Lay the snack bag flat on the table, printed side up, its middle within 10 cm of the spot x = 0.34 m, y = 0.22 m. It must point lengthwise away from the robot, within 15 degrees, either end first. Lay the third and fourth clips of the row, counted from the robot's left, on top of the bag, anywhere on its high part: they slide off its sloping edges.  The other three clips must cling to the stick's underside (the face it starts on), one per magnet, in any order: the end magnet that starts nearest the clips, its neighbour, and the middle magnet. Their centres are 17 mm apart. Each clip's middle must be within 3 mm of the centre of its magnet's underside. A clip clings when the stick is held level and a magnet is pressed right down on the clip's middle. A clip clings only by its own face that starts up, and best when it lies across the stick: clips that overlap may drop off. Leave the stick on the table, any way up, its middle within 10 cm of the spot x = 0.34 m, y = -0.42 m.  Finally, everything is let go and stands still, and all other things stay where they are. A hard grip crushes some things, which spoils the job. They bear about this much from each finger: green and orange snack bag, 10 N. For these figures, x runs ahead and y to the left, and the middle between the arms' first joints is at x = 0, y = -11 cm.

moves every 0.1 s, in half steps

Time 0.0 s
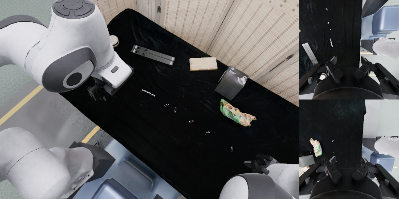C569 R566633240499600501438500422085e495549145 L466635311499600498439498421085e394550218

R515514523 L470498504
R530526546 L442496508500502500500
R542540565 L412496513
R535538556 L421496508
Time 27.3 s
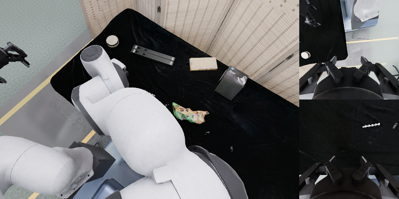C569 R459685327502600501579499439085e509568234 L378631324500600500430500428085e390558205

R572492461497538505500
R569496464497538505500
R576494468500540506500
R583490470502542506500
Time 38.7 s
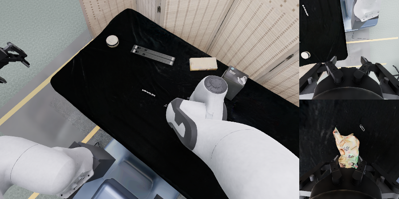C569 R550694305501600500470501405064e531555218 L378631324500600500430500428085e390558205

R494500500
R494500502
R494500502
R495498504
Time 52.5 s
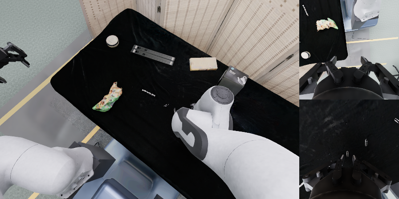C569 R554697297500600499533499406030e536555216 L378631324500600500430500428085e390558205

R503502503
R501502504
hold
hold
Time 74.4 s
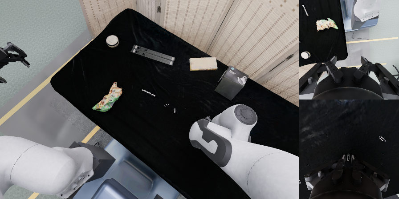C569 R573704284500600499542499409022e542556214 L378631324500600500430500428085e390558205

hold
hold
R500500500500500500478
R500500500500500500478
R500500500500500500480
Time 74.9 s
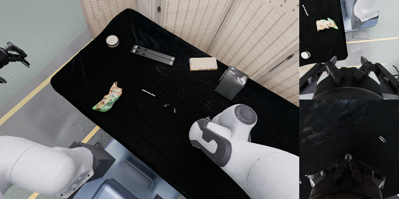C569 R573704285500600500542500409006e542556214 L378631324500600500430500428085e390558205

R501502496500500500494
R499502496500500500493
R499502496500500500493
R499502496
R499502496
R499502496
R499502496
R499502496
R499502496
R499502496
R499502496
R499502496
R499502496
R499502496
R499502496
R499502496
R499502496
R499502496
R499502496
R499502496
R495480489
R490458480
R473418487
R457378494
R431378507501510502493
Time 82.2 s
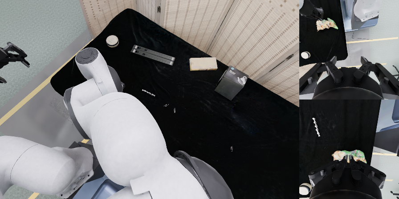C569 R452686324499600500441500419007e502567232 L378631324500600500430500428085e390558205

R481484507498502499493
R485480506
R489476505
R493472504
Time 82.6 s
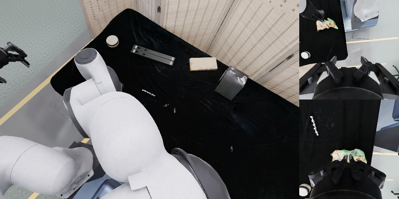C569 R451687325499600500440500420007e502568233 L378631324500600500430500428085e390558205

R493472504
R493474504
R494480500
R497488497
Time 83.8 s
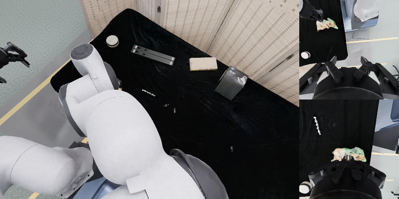C569 R450684326501600500441500420007e501567233 L378631324500600500430500428085e390558205

R501500496
hold
hold
hold
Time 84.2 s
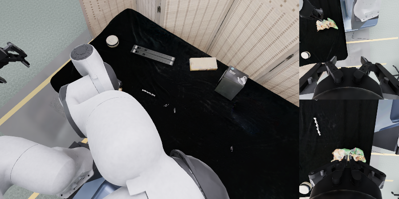C569 R450684325501600499441500420007e501567232 L378631324500600500430500428085e390558205

hold
hold
R496500501
R496500501
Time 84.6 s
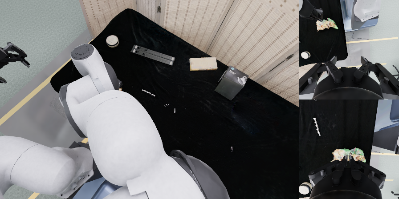C569 R450684325500600499440500420007e501567232 L378631324500600500430500428085e390558205

R497500503
hold
R497510505
R498520509
R498528509
R498534509
R500536506
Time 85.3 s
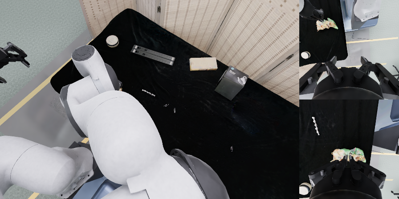C569 R450685325500600499440499420007e501567233 L378631324500600500430500428085e390558205

R500534506
R502528506
R502524508
R502518508502500499514
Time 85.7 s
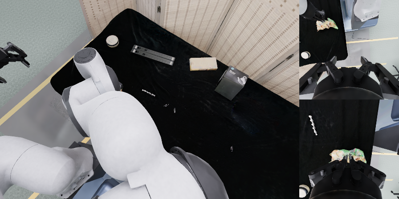C569 R450688324499600499440499420007e501568234 L378631324500600500430500428085e390558205

R503514510502500499509
R503514510502500499509
R503512510
R502512508
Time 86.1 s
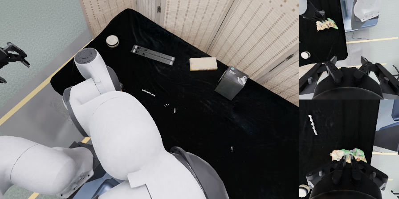C569 R450688325499600499440499420016e501569234 L378631324500600500430500428085e390558205

R502512508
R502510508
R502506506
R500502506
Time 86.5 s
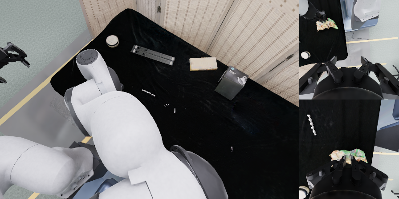C569 R450690325499600499440499420016e501569234 L378631324500600500430500428085e390558205

R500498506
R497498505
R501468498
R507438488
R534432496501496498516
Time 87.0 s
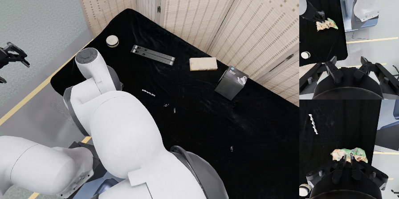C569 R450687326499600501440500420017e502569234 L378631324500600500430500428085e390558205

R561432503499492496516
R581444506497490497514
R597466512495488497500
R601484512494488500500
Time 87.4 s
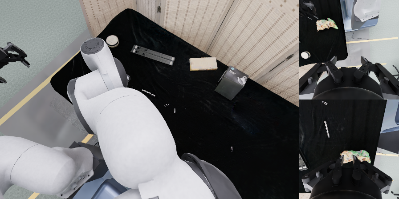C569 R460680331500600502443502418032e505565231 L378631324500600500430500428085e390558205

R599496513494486500500
R574498504494488502500
R568500505494488502500
R567502508494488502500
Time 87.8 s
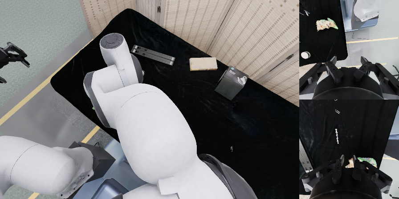C569 R474680335501600502447502415032e510565232 L378631324500600500430500428085e390558205

R575504514494486502500
R562504511494490502500
R563516515495490504500
R564528519495488504500
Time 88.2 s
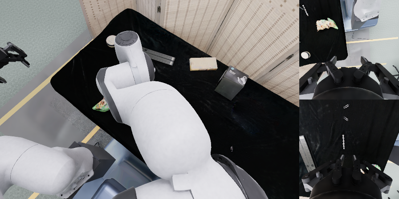C569 R485681338501600502451502413032e513566233 L378631324500600500430500428085e390558205

R565536523495488504500
R552532520495490504500
R532540516497492503500
R513544511497494503500
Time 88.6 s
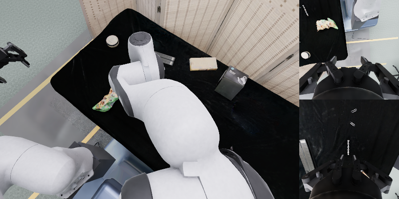C569 R493686340501600500454501411032e516569236 L378631324500600500430500428085e390558205

R502544506
R499540504
R502534506
R504526505
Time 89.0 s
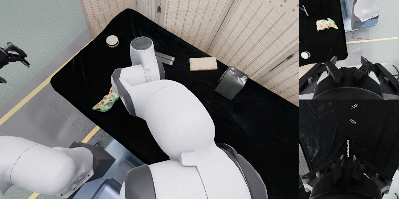C569 R493692340500600499454499411032e516572239 L378631324500600500430500428085e390558205

R506520507
R506518505
R506518505
R506518505
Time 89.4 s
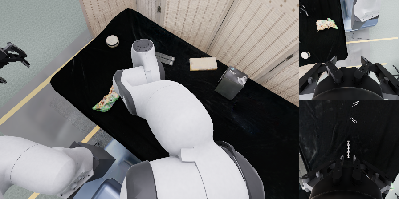C569 R493695341500600499454499411032e516574240 L378631324500600500430500428085e390558205

R506514505
R504510505
R504504505
R501500504
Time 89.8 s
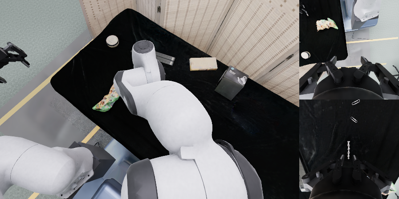C569 R494697341500600499454499411032e516575241 L378631324500600500430500428085e390558205

R503500503
hold
hold
hold
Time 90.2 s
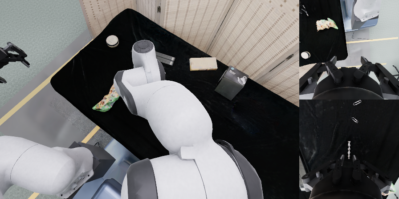C569 R494697341500600499455499411032e516575241 L378631324500600500430500428085e390558205

hold
hold
hold
R497512503500500500493
R495520504500502500493
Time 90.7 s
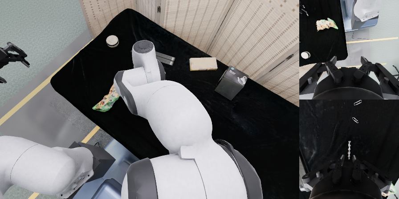C569 R494697341500600499456499410031e517575241 L378631324500600500430500428085e390558205

R495522506501502502494
R495524504
R497522503
R499520502
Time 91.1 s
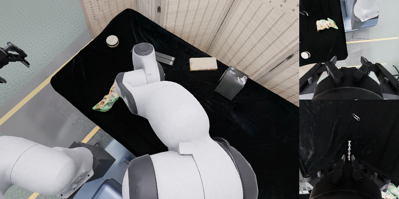C569 R493701341500600499456499410025e516577242 L378631324500600500430500428085e390558205

R499514502
R498512501
R499510498
R499508498
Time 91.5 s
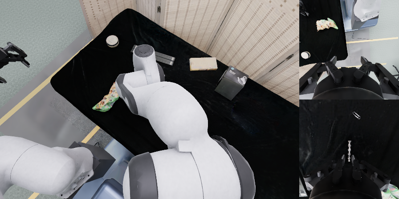C569 R493703341499600499456499410025e516579243 L378631324500600500430500428085e390558205

R499506498
R499504498
hold
hold
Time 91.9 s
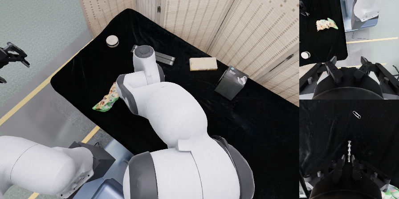C569 R493704341499600499456499410025e516579243 L378631324500600500430500428085e390558205

hold
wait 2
R499500498499502498475
R499500498499502498475
R499500498499502498477
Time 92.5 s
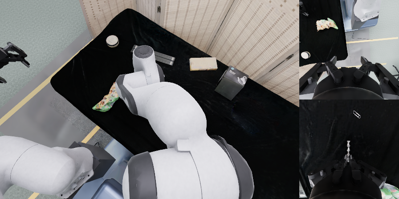C569 R493704342500600500456500410010e516579243 L378631324500600500430500428085e390558205

R499500498500502500491
R501500498500500500490
R501500498500500500490
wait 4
R503474489
R505448480
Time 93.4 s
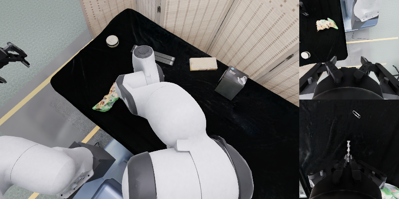C569 R493704342500600500455500411010e516579243 L378631324500600500430500428085e390558205

R520434475498508501490
R537424470497516503490
R547436468493528504490
R549454467492538509490
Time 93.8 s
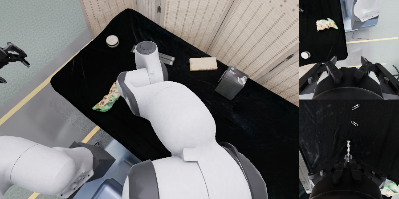C569 R498696341501600501448501415010e518573240 L378631324500600500430500428085e390558205

R546470466491544511490
R542480467489546512490
R542484467489548512490
R541482469489548513490
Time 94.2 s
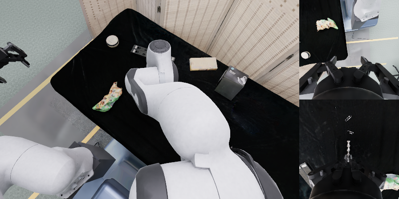C569 R507694338498600498429497429010e520571238 L378631324500600500430500428085e390558205

R536482473489548513490
R532482472489546513490
R516482477491534511490
R508490479493522510490
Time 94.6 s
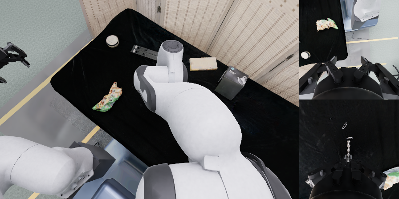C569 R514694336494600496416493445010e523570237 L378631324500600500430500428085e390558205

R501496481495514510490
R499500482496510509490
R499504484496508509490
R500504485496508509490
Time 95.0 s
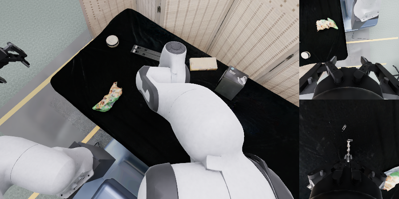C569 R515695335493600495414492449010e523570237 L378631324500600500430500428085e390558205

R501506489498508509490
R502506491498508509490
R498504494500508508490
R493502498500506508490
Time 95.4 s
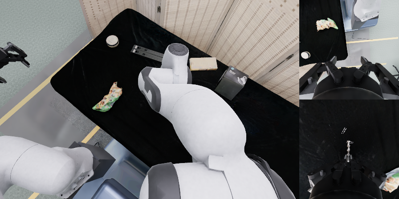C569 R517696334493600494413491451010e524570237 L378631324500600500430500428085e390558205

R489500499500504508490
R488498501500504508490
R488498501500504508490
R488498501500504508490
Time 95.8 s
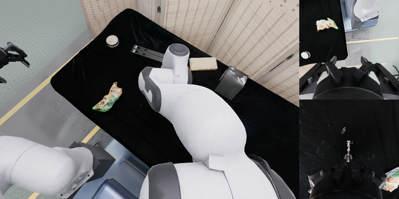C569 R517696333492600494413490452010e524570237 L378631324500600500430500428085e390558205

R490498501500502506490
R492498502
R496498501
hold
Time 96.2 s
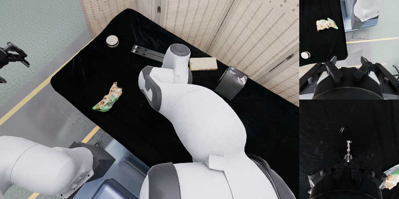C569 R516696333490599494412488454010e524570237 L378631324500600500430500428085e390558205

hold
hold
R496508501
R496516499500496500490
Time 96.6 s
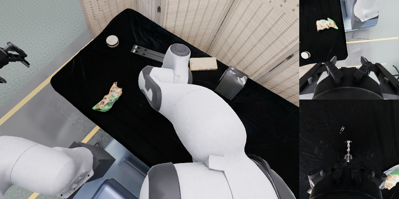C569 R516696333490599494412488453010e524570237 L378631324500600500430500428085e390558205

R496522499
R496526501
R496528501
R499526502
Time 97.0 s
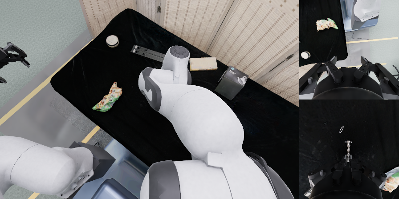C569 R516699333489599494413488452010e524572238 L378631324500600500430500428085e390558205

R499522502
R499520504
R499518502
R499516502
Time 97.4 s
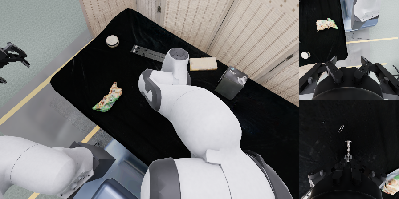C569 R516701333489599494413487452010e524573239 L378631324500600500430500428085e390558205

R499514502
R499512502
R499512502
R499510502
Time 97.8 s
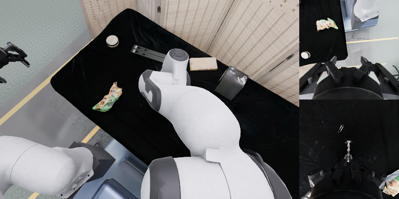C569 R516702333489599494413487452010e524573239 L378631324500600500430500428085e390558205

R501510502
R501508502
R501508502
R501506502
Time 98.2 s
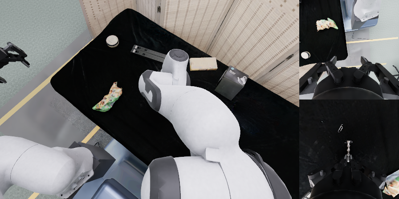C569 R516703333489599494413487452010e524573239 L378631324500600500430500428085e390558205

R501506502
R501506502
R500504500
hold
